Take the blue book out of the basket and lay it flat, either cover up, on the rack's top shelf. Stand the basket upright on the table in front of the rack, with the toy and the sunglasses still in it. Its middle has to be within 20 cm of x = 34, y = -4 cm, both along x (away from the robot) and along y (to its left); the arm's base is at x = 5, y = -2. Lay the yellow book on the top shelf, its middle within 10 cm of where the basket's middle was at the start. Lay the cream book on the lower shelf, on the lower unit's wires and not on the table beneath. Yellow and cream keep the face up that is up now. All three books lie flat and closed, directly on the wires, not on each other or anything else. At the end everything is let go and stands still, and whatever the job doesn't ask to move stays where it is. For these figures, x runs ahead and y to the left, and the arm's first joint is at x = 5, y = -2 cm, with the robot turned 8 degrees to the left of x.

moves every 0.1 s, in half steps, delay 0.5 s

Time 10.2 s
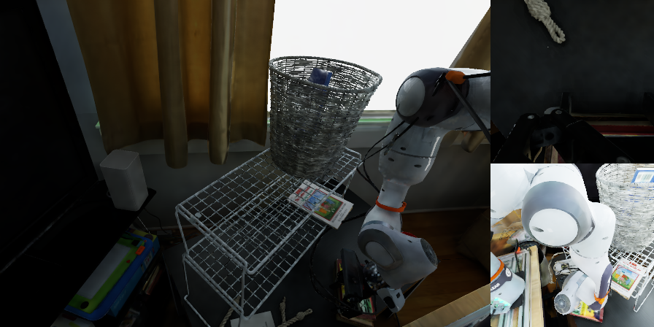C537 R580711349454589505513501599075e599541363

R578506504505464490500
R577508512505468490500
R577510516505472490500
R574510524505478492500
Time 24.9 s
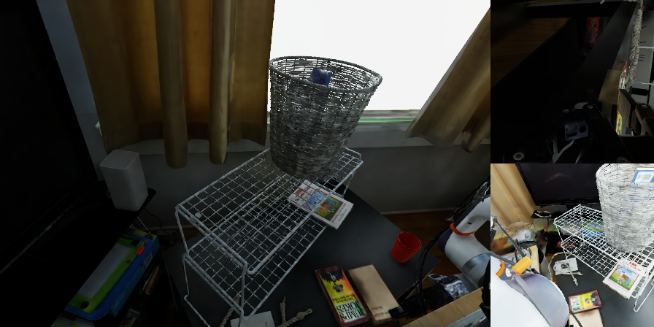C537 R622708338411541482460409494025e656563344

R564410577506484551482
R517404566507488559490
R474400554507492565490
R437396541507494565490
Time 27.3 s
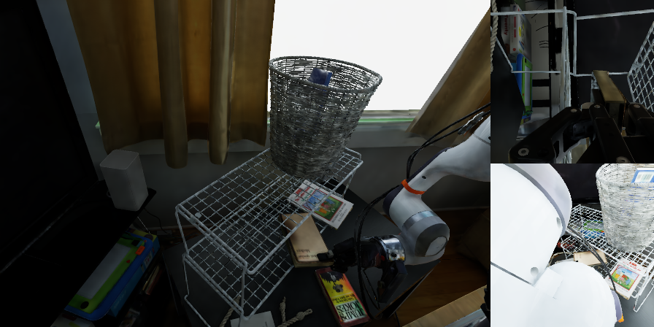C537 R552654349401502484497400505017e641536354

R485528541506510504490
R491518543506510504490
R493512544504510504490
R493512544504510504490
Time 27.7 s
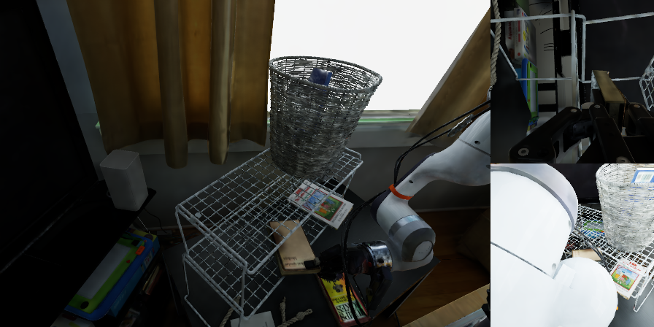C537 R545659345401503484496400507017e639539356

R493510542504510504490
R495510536502508504490
R496506524500506504490
R499502514
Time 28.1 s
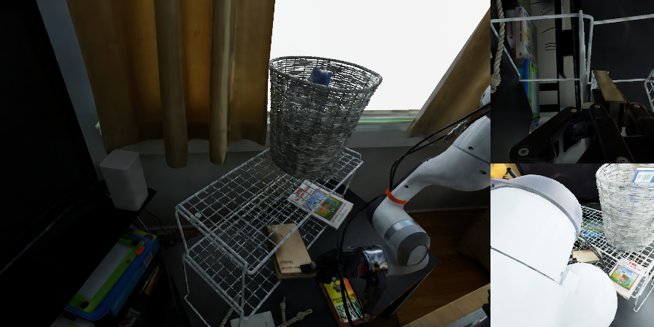C537 R544661345401503484496400506017e638543356

R502500506
hold
R504498500
R504498500
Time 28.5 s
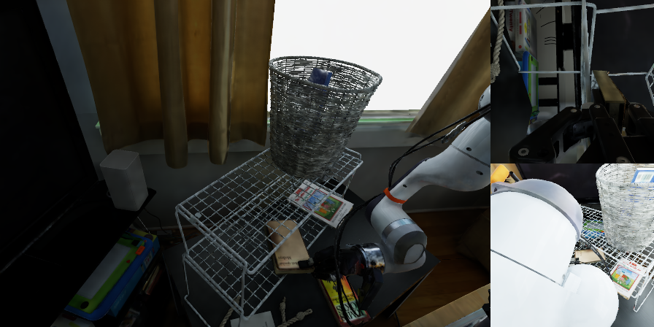C537 R543662350401502487497400504017e638544356

R504498498
R504498498
R502498496
R500498496
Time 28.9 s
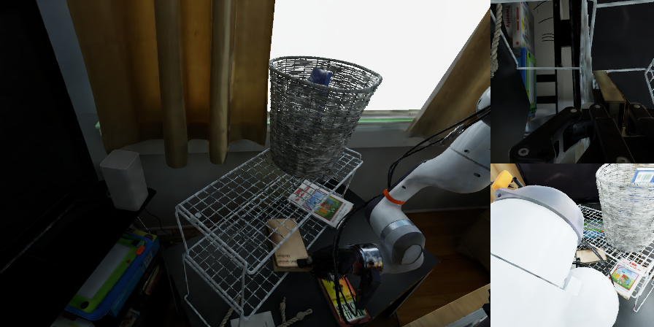C537 R542662350401501488499400504017e638545356

R500498494
R500498494
R500498494500498498532
R502498496500498498532
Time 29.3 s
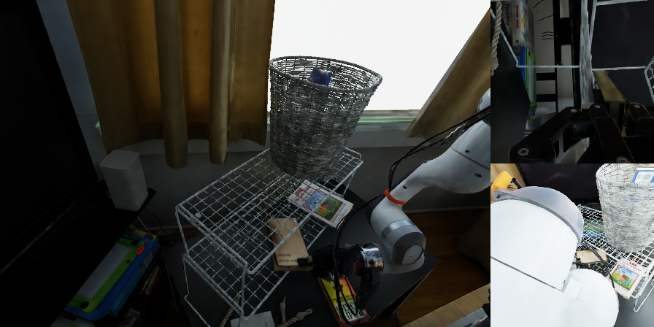C537 R543662351401501489499400504017e639546356

R502498496500498498532
R504498496500498498523
R536498505500498498515
R569498514502498498507
R601502522498500496525
R618506529492502493525
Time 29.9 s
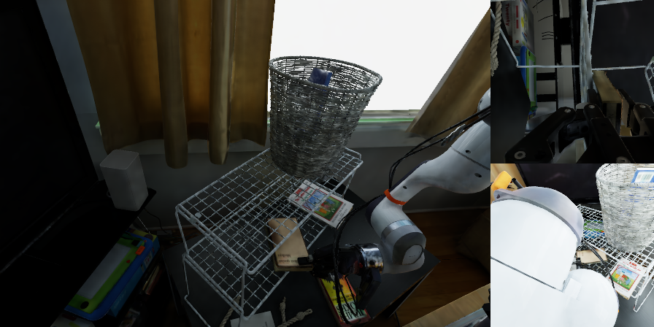C537 R543662351401501489499400505034e639545356

R596524524479506482524
R567540513468508475515
R538552503460510469507
R520562500457512462500
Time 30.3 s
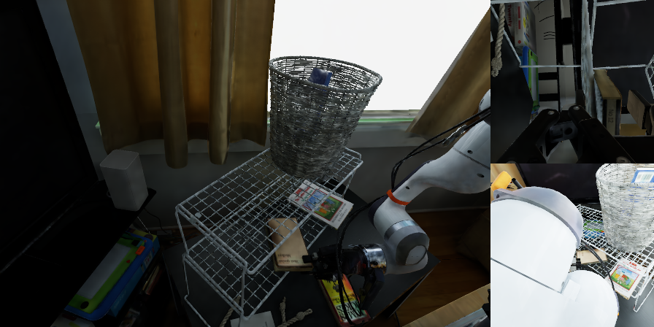C537 R549663352401502489497400506050e640545355

R516566497455514460500
R519564493453514458500
R527558494453514456500
R532554497453516456500
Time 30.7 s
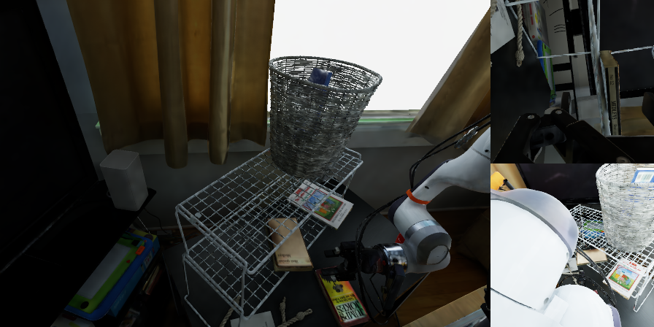C537 R562668355401510494489403520074e643542354

R538550497453516456500
R542548497453516456500
R544544496453518456500
R546540496453518456500
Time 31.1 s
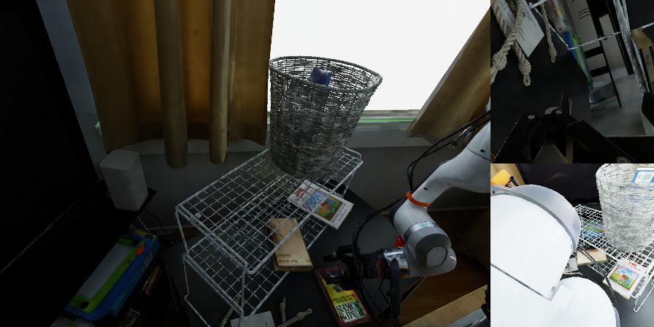C537 R565679355404527498475414544074e640542355

R547532494453520456500
R547524492455522456500
R545516490457522454500
R545508486457524454500
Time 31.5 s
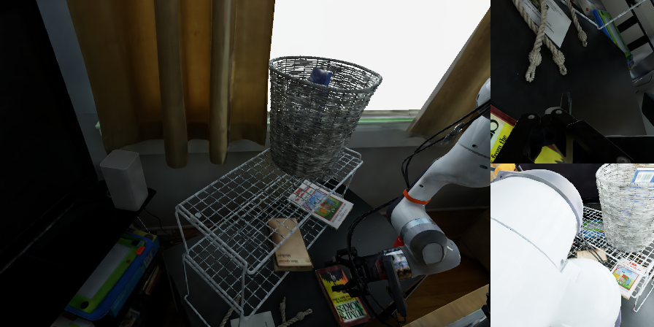C537 R571688355411546498465434566074e635539357

R545498484460524453500
R548490482462526453500
R548484482462526453500
R548482480462528453500
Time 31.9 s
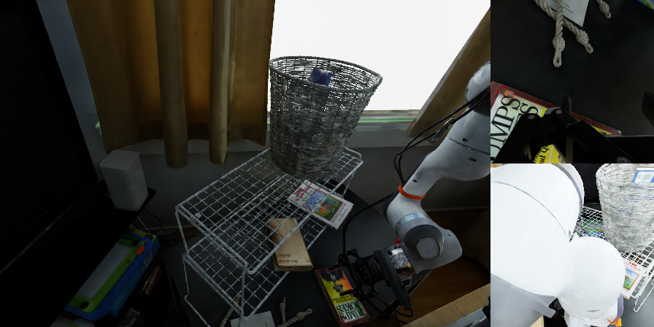C537 R578693355422562496463459583074e628535359

R533482485473520466500
R519484489486510479500
R511488493495504490500
R510492495498502494500
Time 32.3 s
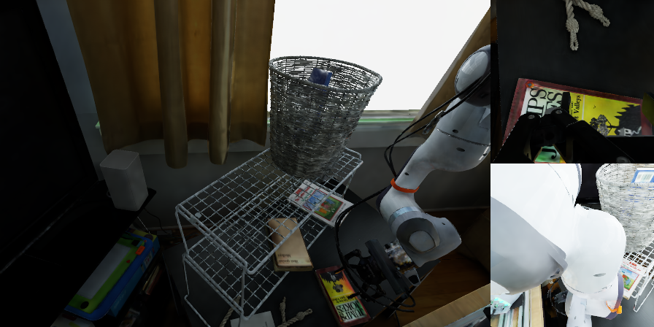C537 R584695353436576491469485594074e621530360

R510492495
R508492497
R502492498
R500494500
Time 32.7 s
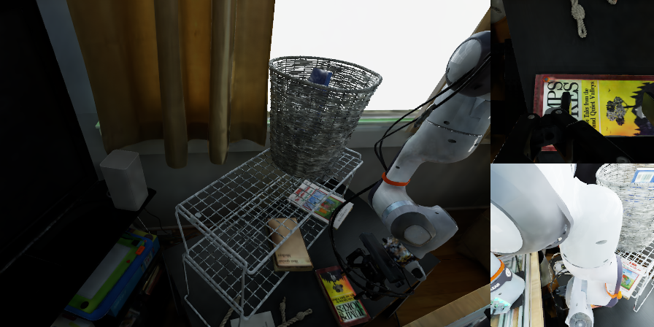C537 R587694352445582487476499597074e615526360

R498496502
hold
hold
hold
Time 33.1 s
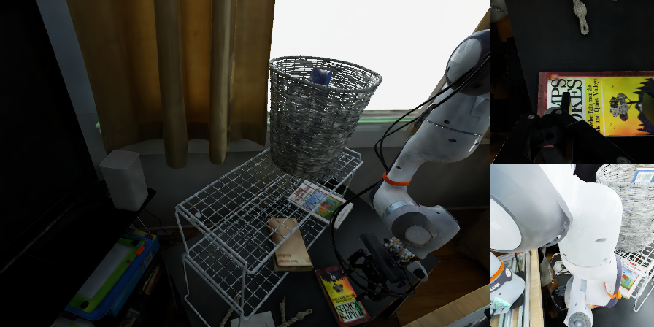C537 R589693351446583487477500597074e614525359

hold
hold
hold
hold
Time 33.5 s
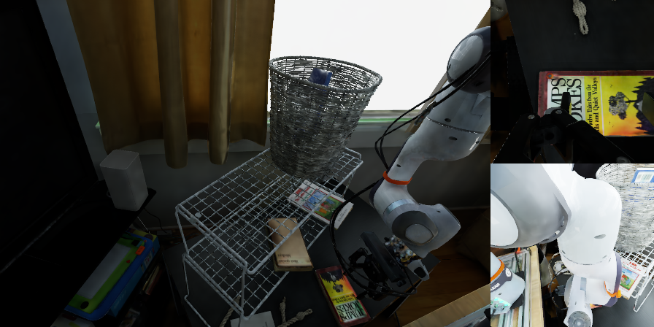C537 R589693351447584487476500597074e614524359

R465516489497498508500
R431530479497498514500
R400544470494498522500
R384558465494500526500
R402574474496500522500
R421584484499500518500
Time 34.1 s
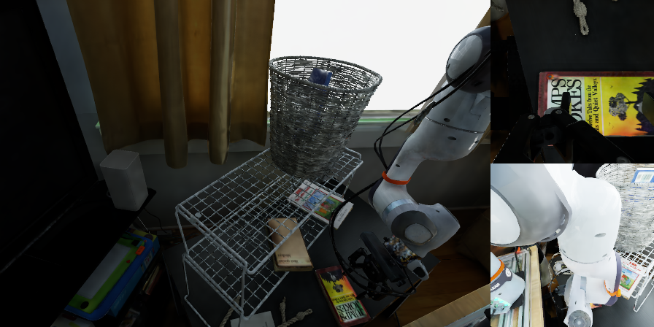C537 R588693351447584487476500597074e613525359

R450588494499500514500
R468586501501502510500
R483574507501502508500
R489562507504502506500
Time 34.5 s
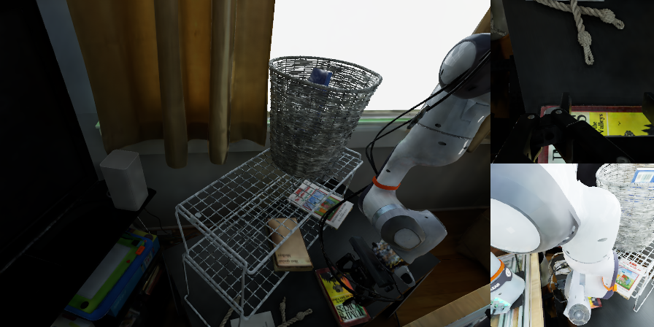C537 R573696346440578483475502597074e612531361

R493544508
R495532508
R495522508
R497518508
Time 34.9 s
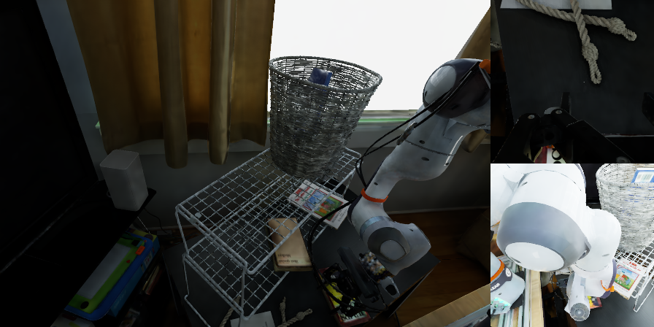C537 R568705344437575482475502597074e611541363

R498516506
R496516504
R498516502
R500514500
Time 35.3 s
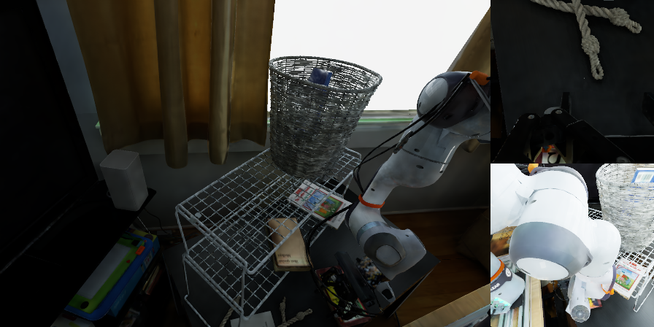C537 R567709344436575482475501597074e611545363

R502508500
hold
hold
R500496502
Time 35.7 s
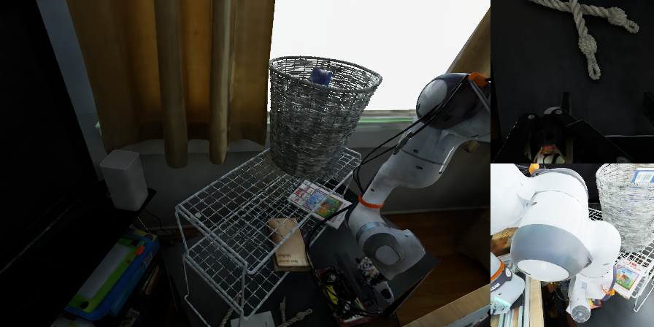C537 R567710345435575483475500597074e611547363

R500496502
R500494500
R500494500
R500494500
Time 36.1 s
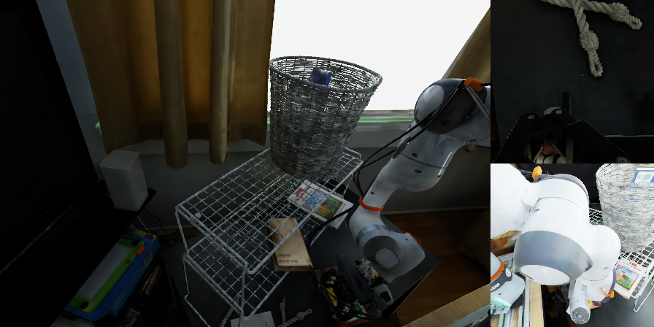C537 R567711344435574484475500597074e611548363

R500494500
R500494500
R500494500
R498494500
R498496500
R498496500
R498496500
R498496498
R498496498
R498496496
R510498501
R522498504
R537500509500500498500
R551502510500498494500
R559502511501498492500
R561502511501498490500
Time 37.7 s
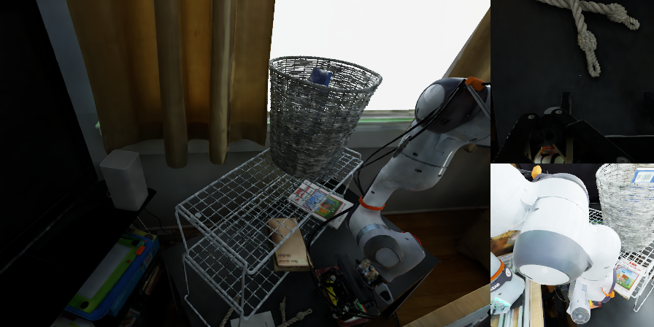C537 R567711345435574484475500597074e612548363

R561502509501496490500
R566504507501496488500
R570506508501494486500
R572506508501494484500
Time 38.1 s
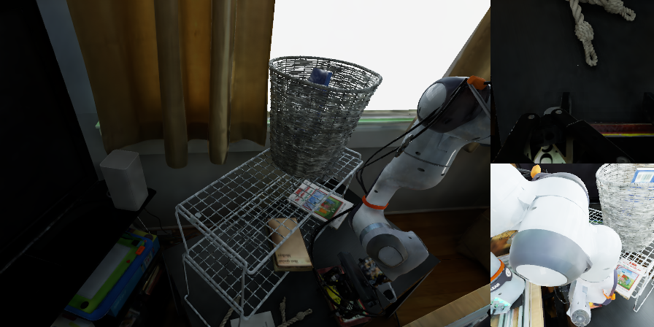C537 R572711347436576485477499597074e613547363

R574508508501492484500
R574506508501492484500
R572506506501492484500
R572508506501492486500
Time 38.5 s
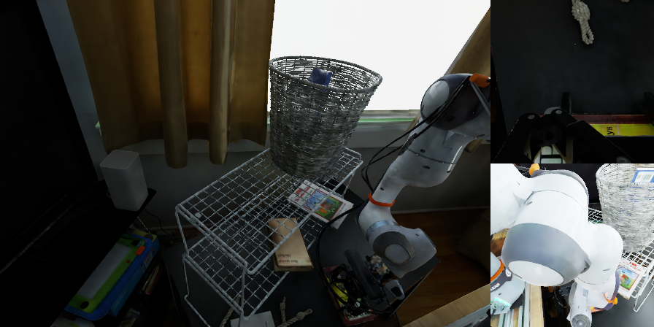C537 R579710349439578487478499597074e614545363

R572508506501490486500
R574508508501490486500
R574508508501490486500
R571508510501490486500
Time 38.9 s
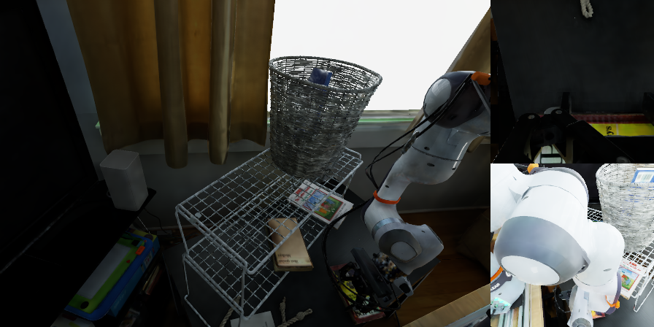C537 R587710351444582488477499597074e614543362

R571508512501488486500
R571510514501488486500
R571510514501488488500
R571512516501488488500
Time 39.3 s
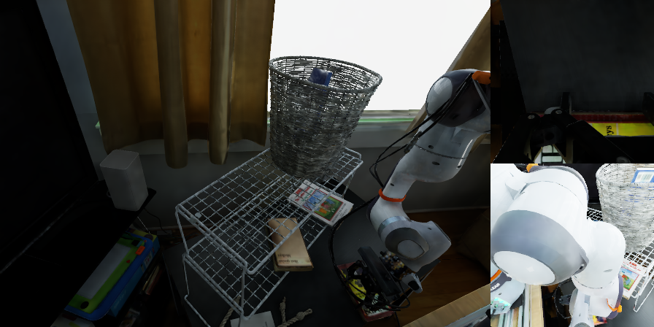C537 R595710352448585488476499597074e615542362

R573514518501488488500
R573514520501488488500
R569514519501488488500
R567514521501488488500
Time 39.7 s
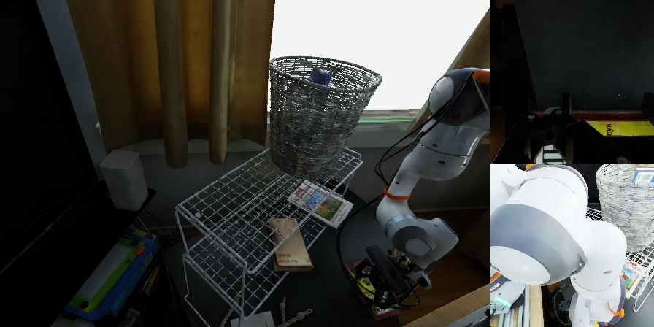C537 R603710353452587487473499596074e616541362

R567514521501486490500
R567514521501486490500
R555514518501488492500
R543516515498490494500
